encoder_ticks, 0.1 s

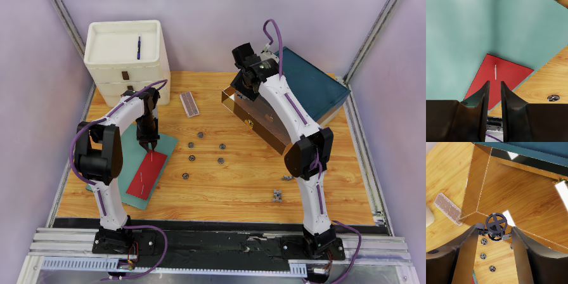R joints 28 127 135 -63 20 57, 491 -82 206, 63 -6 -77, -47 -82 -32, 45. L joints -9 113 85 -61 -4 -15, 335 259 53, 3 7 -100, 12 -99 -7, 12. Camera -164 1 957, 51 2 -86, 3 -100 -1
2362,3498,3586,1327,2279,2699,45,1951,3331,3013,1358,1998,1874,12

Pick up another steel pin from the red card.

2350,3556,3715,1271,2295,2725,39,1951,3340,3017,1355,2000,1875,11
